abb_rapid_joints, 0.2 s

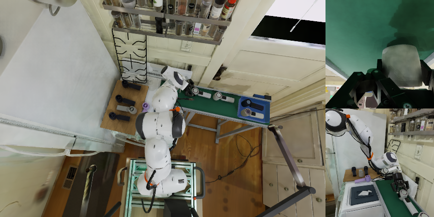R joints 10 38 -18 -99 -44 122 122, 627 -219 101, -12 -72 -68, 99 -16 -1, 56. Camera 132 -7 1152, 31 3 -95, 6 -100 -1
MoveAbsJ [10.4,38.3,-18.2,-99.3,-43.8,122.2,122.1], vmax, fine, tool0;
g_MoveTo 55.9;

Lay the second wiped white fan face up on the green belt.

MoveAbsJ [10.6,41.2,-18.7,-96.2,-44.1,120.8,122.5], vmax, fine, tool0;
g_MoveTo 15.6;
